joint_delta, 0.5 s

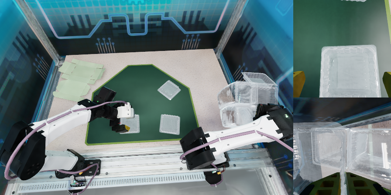R joints -81 50 61 -67 -40 35, 138 -476 254, 70 -31 -64, -66 7 -75, 5. L joints -34 78 43 -26 29 52, 209 70 87, 8 -62 -78, -99 1 -11, 92. Camera -136 -6 824, 53 -3 -85, -6 -100 0

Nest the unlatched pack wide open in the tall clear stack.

R498501501501493497495 L499500502492503496501
